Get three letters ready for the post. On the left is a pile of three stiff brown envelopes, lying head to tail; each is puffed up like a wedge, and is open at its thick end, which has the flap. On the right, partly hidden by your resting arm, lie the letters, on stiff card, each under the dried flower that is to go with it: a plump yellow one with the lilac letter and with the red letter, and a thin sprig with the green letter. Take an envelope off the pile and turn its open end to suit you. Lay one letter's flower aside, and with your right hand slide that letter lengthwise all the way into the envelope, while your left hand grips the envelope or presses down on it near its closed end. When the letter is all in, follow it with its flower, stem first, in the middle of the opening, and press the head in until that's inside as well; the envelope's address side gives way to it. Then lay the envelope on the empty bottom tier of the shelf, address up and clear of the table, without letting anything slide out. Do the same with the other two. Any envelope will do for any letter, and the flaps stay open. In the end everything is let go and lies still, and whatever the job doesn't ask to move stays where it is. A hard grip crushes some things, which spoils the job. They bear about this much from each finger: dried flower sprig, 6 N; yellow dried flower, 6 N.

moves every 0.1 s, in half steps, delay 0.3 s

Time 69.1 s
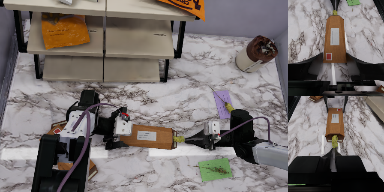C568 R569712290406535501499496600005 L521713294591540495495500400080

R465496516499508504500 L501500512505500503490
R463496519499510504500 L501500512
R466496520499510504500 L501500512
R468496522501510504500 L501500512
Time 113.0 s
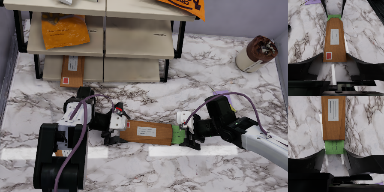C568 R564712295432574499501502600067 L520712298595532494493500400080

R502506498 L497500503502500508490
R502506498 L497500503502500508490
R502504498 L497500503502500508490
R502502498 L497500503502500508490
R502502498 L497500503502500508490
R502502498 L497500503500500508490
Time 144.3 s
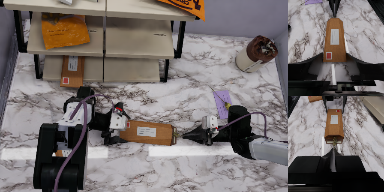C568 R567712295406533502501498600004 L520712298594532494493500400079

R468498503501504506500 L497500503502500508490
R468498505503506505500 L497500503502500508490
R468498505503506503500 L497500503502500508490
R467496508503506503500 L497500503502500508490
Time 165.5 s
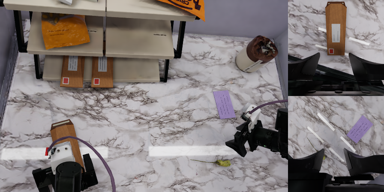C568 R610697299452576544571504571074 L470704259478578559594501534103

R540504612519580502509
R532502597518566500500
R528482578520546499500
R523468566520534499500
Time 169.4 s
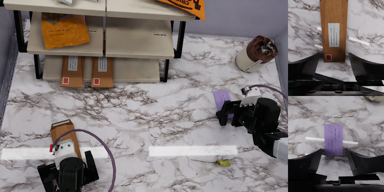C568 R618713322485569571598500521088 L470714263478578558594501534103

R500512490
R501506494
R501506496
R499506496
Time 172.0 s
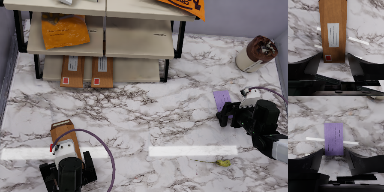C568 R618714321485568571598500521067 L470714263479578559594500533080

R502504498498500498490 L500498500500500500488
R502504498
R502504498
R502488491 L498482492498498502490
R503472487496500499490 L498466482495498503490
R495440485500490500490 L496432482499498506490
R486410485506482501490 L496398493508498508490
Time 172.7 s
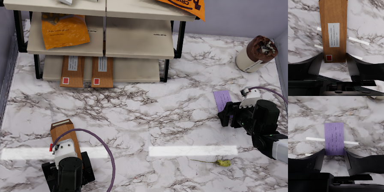C568 R618714321485569571598500521067 L470714263479578559594500533080

R474402485513462503490 L504384509518506508490
R466400493519448504490 L512388516518514506490
R457410491522434505490 L527426520512530506490
R458422485522428505490 L541452528507546505490
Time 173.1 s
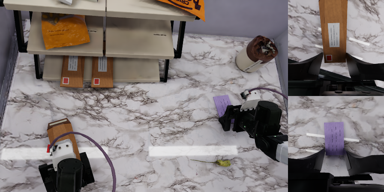C568 R617711314480574564596503527067 L470701263477575563594501533080

R452426480522420505490 L560476538505566503490
R448426479526414506490 L574484547505582503490
R446430477528408506490 L583478559508590500490
R446438471528404508490 L587470568514596499490
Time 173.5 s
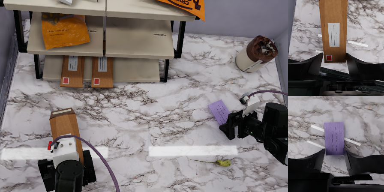C568 R612707306460575552584508553067 L474693265485572568598501520080

R447450467527402508490 L590464572518598498490
R448464463527400508490 L592462571521598495490
R449480466522406507490 L592466569520598496490
R451490466518412508490 L591468567520598496490
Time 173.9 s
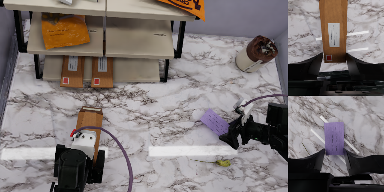C568 R605704299440573532555510583067 L484696272512576564598501481080

R459486481518430508490 L591474566518598496490
R459480493519444510490 L592482561516600496490
R468474505521464512490 L591494555514600497490
R474470514519478512490 L590502551510600498490
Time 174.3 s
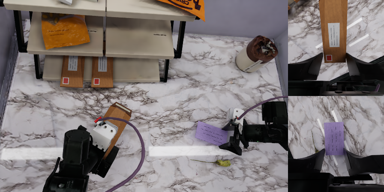C568 R601706292431572506519511597067 L494696280536577552583499444080

R480470521519486510490 L589510541506600499490
R481470525517492511490 L588512533504600499490
R481470527517494511490 L585514530502596498490
R482470529517494511490 L582514526502590498490
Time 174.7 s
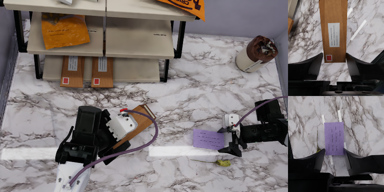C568 R599706289430571498507510599067 L506700290553579532551500414080

R483474526516494509490 L574516528505576497490
R488480519512496506490 L566520528509562494490
R492488510507498503490 L547530508506542492490
R497494507 L532540495502528491490
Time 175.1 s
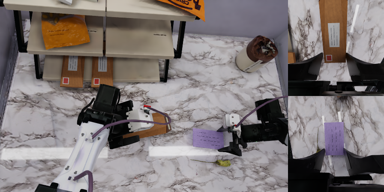C568 R598704291428569499504506600067 L517705298557581509513502401080

R499494506 L523540484500516490490
R501496506 L518540481498512490490
R501496504 L518528480495510489490
R503496503 L516516482496510491490
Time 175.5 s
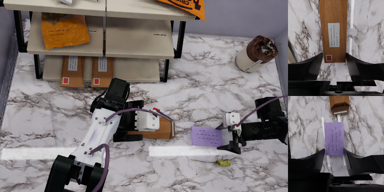C568 R596703292427568499503505600067 L521711301557582503499504400080

R502496502 L516510480496508493525
R502496502 L514506478494508493525
L514506478494508493522
L514504480494508493500
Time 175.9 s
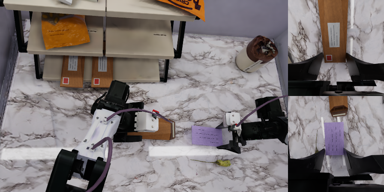C568 R596703293427568500503504600067 L521714301558581502498504400082

L514504480494506493500
L510504481495504495500
L507504484495504497500
L506492488495504479500
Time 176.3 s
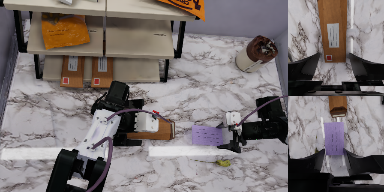C568 R596703293427568500503503600067 L522714300559581501496504400104

L506482490497506462500
L501474494496504446500
L493466504498502439500
L492458510499500434500
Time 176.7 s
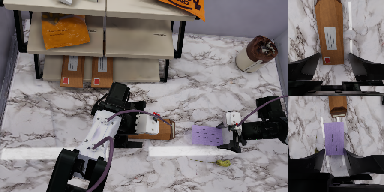C568 R596703293427568500503503600067 L524714297565576496492502400104

L495454507501502432500
L494460508501500440500
L490468509498498447500
L492470512500498463500
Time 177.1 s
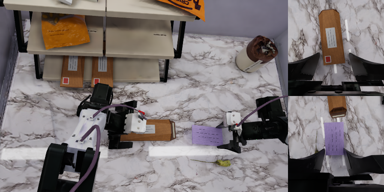C568 R596703293427568500503503600067 L522711297583555495493502400104

L497470515503498477500
L500466518505498487500
L499468521506498492500
L497472521505498495500
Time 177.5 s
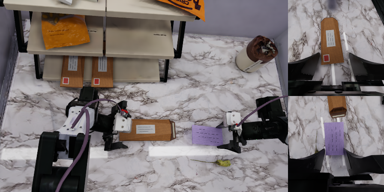C568 R596703293427568500503503600067 L520711296592538494494499400104

L497474521505498497500
L496478517505498497500
L496488509
L495492503
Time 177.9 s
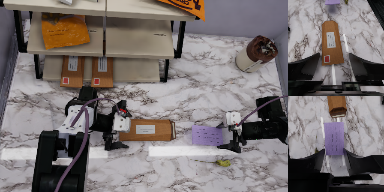C568 R596703293427568500503503600067 L521709297593535494493501400104

L497494503
L498494502
L500496502
L501496504
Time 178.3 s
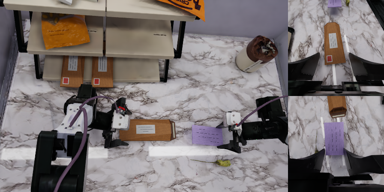C568 R596703293427568500503503600067 L520708298594534495494501400104

L500496502
L501496504
L500496502
L500496502
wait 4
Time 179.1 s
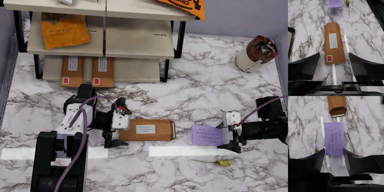C568 R596703293427568500503503600067 L520707298594534495494502400104

hold
hold
L495502505498492500500
L492502512498482500500
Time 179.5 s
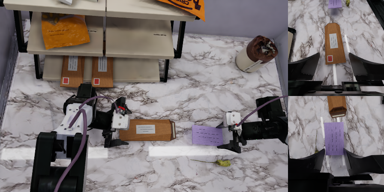C568 R596703293427568500503503600067 L520707298594534495494503400104

L489510505498480500500
L487518497496482499500
L489522498498486498500
L493526497496490499500
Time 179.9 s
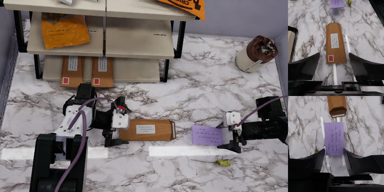C568 R596703293427568500503503600067 L520707299594534500499503400104

L497526495496494499500
L497524497
L497526495
L497530488492498500500
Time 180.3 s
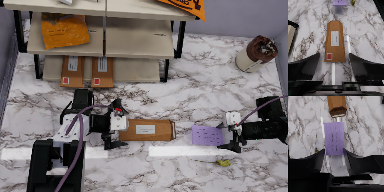C568 R596703293427568500503503600067 L519709299594534505504502400104

L497530486490498500500
L498530484488498501500
L498530484488498501500
L498530482488498501500
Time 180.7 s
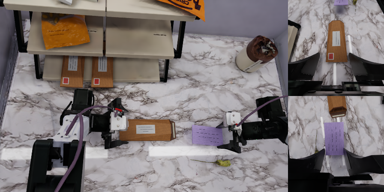C568 R596703293427568500503503600067 L519709300594534506505505400104

L498530482488500501500
L498530482488500501500
L496526484490500500500
L497518488492500500500
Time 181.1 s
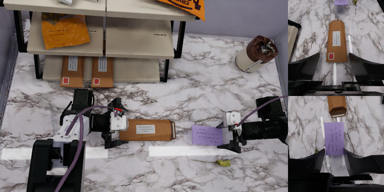C568 R596703293427568500503503600067 L519709300594534506505505400104

L499508494
L500504498
L500504498
hold
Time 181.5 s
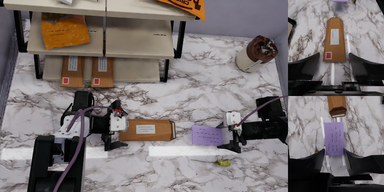C568 R596703293427568500503503600067 L519712298594534505505501400104

hold
hold
hold
hold
L498502500500500502464
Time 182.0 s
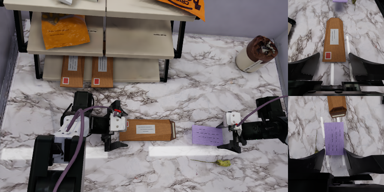C568 R596703293427568500503503600067 L519712298594533505505500400104

L498502500500500502464
L498502502500498502474
L498502502500498502488
L498502502500498502488
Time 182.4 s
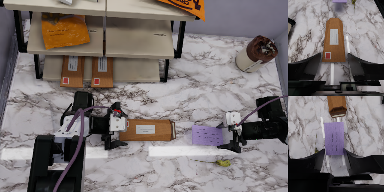C568 R596703293427568500503503600067 L519712298594533504505500400080

L498502500500500502488
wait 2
L498502500499498506490
L498502500500498508490
L498502500500500508490
L498502500500500508490
L496502501500498508490
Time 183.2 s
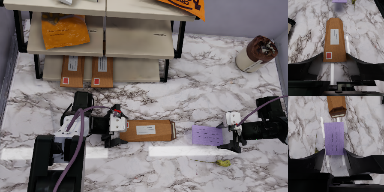C568 R596703293427568500503503600067 L519712298594533505505500400080

L497502503502498508490
L495502503502498508490
L496500501500498508490
L496500501499500506490
L496500501499500506490
